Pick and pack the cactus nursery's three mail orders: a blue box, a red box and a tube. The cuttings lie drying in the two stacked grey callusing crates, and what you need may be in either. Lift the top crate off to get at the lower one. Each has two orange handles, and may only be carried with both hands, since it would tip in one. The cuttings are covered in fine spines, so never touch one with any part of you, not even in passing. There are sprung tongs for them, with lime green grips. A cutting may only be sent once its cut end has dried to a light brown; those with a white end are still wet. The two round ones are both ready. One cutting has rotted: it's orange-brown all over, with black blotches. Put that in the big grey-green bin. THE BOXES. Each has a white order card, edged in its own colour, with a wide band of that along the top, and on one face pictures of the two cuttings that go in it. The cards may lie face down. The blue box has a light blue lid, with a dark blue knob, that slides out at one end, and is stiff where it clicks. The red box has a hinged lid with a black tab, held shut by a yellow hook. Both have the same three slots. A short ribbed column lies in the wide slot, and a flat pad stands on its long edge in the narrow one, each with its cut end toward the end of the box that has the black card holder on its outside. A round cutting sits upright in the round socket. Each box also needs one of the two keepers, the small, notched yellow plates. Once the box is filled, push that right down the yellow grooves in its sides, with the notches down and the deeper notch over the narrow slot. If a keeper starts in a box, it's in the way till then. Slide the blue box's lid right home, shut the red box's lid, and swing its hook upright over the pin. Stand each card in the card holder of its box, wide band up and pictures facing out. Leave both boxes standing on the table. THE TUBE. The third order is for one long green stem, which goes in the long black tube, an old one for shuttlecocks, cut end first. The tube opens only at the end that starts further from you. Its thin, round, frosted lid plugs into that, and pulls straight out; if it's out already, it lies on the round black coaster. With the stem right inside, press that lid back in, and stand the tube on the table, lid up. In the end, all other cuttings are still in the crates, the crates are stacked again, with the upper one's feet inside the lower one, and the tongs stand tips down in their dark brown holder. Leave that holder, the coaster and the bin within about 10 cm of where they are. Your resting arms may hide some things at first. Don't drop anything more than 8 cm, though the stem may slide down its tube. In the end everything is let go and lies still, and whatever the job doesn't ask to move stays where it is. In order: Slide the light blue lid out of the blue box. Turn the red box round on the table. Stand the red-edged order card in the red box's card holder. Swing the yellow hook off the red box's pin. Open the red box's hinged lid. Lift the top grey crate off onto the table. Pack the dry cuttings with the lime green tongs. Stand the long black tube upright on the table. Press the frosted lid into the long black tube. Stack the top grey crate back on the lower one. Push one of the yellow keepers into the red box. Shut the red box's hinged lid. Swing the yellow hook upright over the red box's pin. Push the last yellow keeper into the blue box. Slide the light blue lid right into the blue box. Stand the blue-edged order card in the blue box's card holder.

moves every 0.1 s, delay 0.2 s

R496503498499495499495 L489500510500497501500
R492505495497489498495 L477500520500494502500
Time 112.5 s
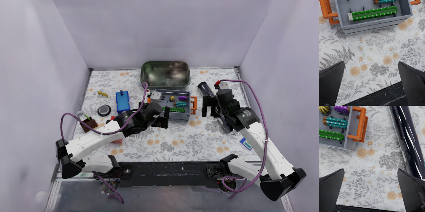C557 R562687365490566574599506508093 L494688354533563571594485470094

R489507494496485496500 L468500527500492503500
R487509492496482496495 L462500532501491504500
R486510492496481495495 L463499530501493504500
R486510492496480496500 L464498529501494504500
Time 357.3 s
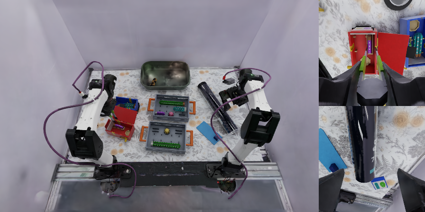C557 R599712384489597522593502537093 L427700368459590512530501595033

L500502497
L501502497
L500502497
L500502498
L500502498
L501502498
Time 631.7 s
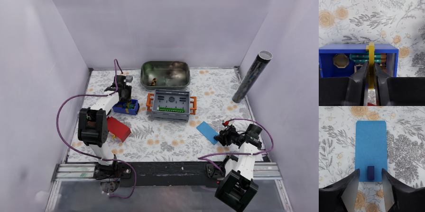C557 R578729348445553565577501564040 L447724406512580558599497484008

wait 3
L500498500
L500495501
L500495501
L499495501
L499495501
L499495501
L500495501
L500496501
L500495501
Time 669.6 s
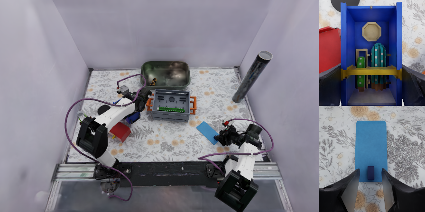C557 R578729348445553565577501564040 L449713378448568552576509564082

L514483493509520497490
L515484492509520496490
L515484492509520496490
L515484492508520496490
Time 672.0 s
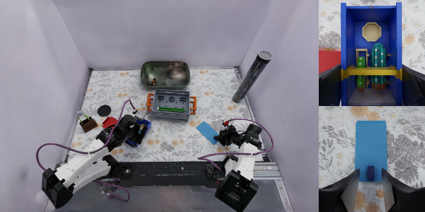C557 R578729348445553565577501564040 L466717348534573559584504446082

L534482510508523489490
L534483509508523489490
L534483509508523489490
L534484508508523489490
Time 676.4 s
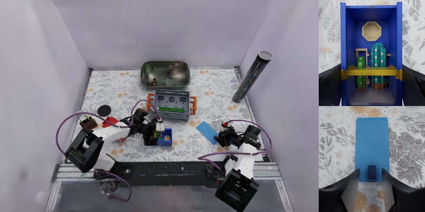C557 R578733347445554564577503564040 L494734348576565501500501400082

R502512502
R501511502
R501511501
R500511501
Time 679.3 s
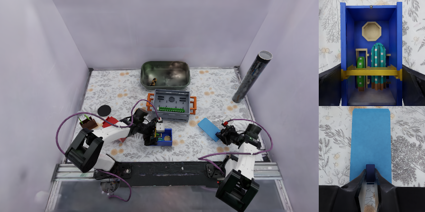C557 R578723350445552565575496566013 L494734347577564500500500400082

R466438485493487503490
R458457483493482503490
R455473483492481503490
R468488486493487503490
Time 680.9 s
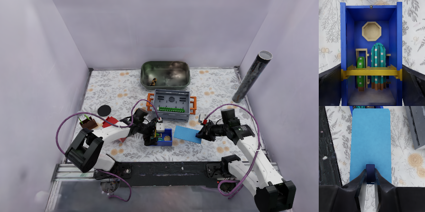C557 R545714340419555518525505597014 L494734347577564500500500400082

R495505508504500502490
R496504507504501501490
R497505506503501501490
R497505505
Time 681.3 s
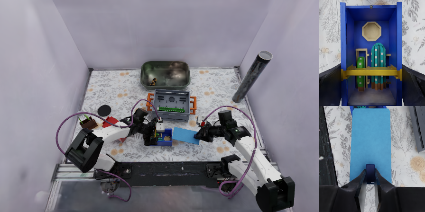C557 R544717340418555518523503597014 L494734347577564500500500400082

R498506505
R498504506
R498501506
R498498505
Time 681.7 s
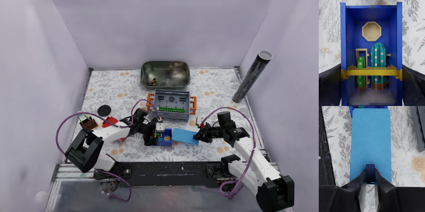C557 R544720340418555518523503597014 L494734347577564500500500400082

R498497505
R498497504
R499497503
R499498502
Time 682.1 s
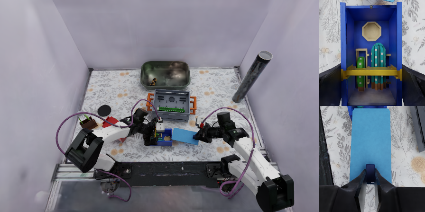C557 R543720341418554519523502597014 L494734347577564500500500400082

hold
hold
hold
hold
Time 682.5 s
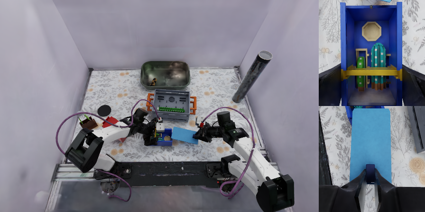C557 R543720342418554520524502597014 L494734347577564500500500400082

hold
R500504499
R500507499
R499510499
R499510500500499500490
R499507501
R499505502501498499490
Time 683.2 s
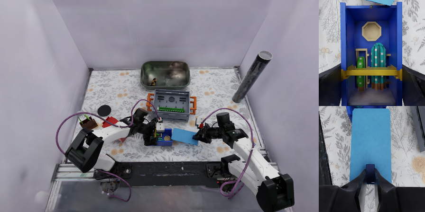C557 R543723341418554519524502597014 L494734347577564500500500400082

R499504502
R499505502500497498490
R500503502
R500502501
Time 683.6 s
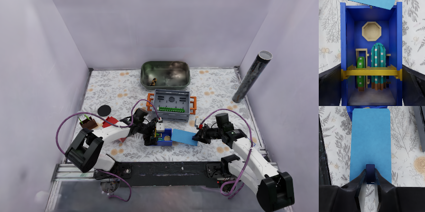C557 R543724341418554518523503597014 L494734347577564500500500400082

R500501502501495499490
R500501503501493499490
R499501504501490499490
R500500504500489499490
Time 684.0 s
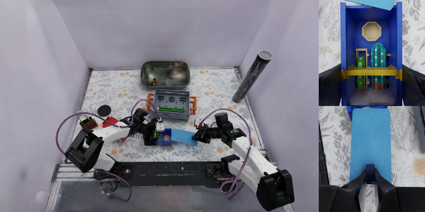C557 R542725342418554516520502598014 L494734348576565501501500400082

R499499504500489499490
R498499503500489499490 L501499499
R496499503500488499490 L502499498
R495498503501488500490 L502499498
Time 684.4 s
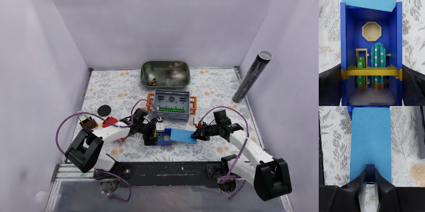C557 R542725344417555509513502599014 L493734348576565502502501400082

R491497501501489501490 L502499498
R486495499501491502490 L502499498
R486493497501492503490 L502499497
R483491498501492504490 L502499497
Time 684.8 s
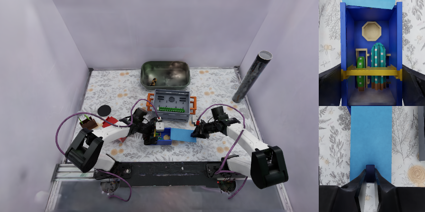C557 R542727346419558504508504600014 L493734349576565502502501400082

R480489499501492506490 L502499497
R478488499502492507490 L503499497
R476486499502491508490 L503499497
R474485499502491509490 L504499497
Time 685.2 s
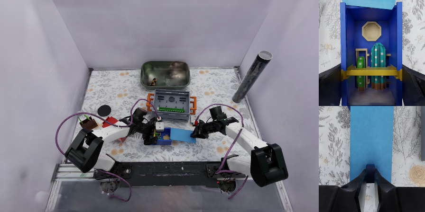C557 R541729346421561503508505600014 L492734349576565503503500400082

R472484500503490510490 L504499496
R473482500503490510490 L505499496
R475480500504490511490 L505499496
R476479501505490512490 L506499495500502498490
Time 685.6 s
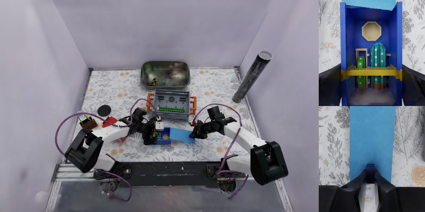C557 R540731346422563503509507599014 L492734349575566503504501400082

R476478501506489513490 L506499496500502498490
R476477501506489513490 L506499496500502498490
R476477502506489513490 L506499495500503498490
R476477502506489513490 L506499496500503498490
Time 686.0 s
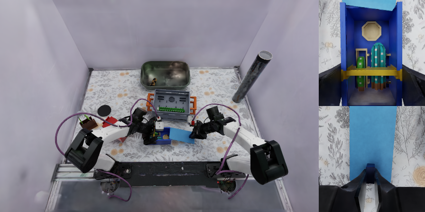C557 R540731346423564502509508599014 L492734349575566503504500400082

R476477502506489513490 L506499495500503498490
R476477501506489513490 L506499496500503498490
R482483501505492510490 L506499496500503498490
R487487501503494507490 L506499496500503498490
R490491501503495505490 L506499496500503498490
R494492501502497504490 L506499495500503498490
R497493500501497503490 L506499495500503498490
R500495500501498502490 L506499495500502498490
R502496500500499501490 L506499495500503498490
R503496500 L505499496500502498490
R504495500 L504499497
R506494501 L503499498
R504494500 L503499499
R502494500
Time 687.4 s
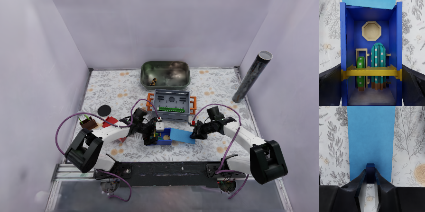C557 R542731345423564502510509599014 L493734348576565502503500400082

R500494500
R500494500
R500494499
R500494499
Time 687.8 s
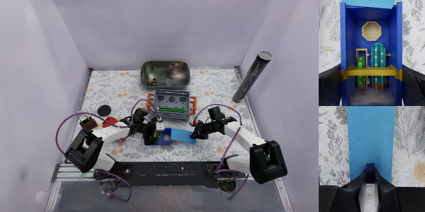C557 R542731346423564502509508599014 L493734348576565502502501400082

R500494500
R499495500
R498496500 L498501500
R498497500 L498502500
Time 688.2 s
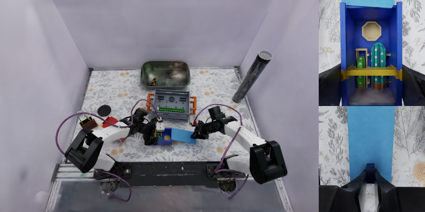C557 R543731346423564501509508599014 L494734348577564502501501400082

R498497500 L498502500
R498497501 L498502500
R497497501 L498502500
R497497501 L498502500
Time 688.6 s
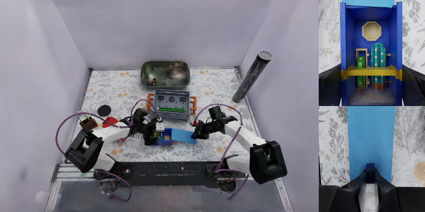C557 R543730345423564501508509599014 L494734348577564501501501400082

R497497501 L498502500
R498498502 L498501500
R498498502 L498501500
R498498502 L498501499
R498498501 L499501499
R498498501 L499501499
R498498502 L498501500
R498498501 L498501500
R498498501 L498501500
R498498501 L499501499
R498498501 L499501499
R498498501 L499501499
R499498502 L498501500
R499499501 L498501500
L498501500
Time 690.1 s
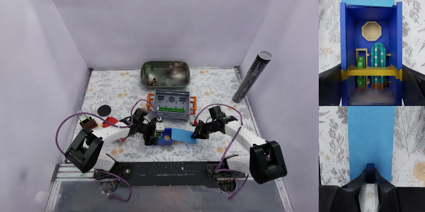C557 R543730346423563501508508599014 L494734348577564502501501400082

hold
hold
hold
R503500500
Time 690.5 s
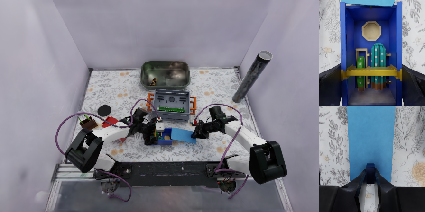C557 R542730346422563501508508599014 L494734348577564502502501400082

R506500500
R508500500
R510500499
R511502497500500495490
R513506494498501490490
R513507491497501486490
R515507491496502483490
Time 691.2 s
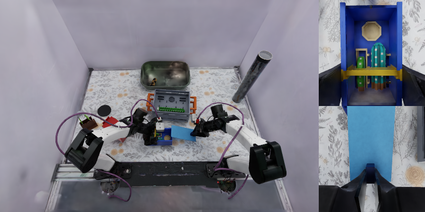C557 R542726348418558503506504600014 L494734348577564501502500400082

R516510490496503481490
R519512489495504479490
R521513489495505478490
R522513491494506478490
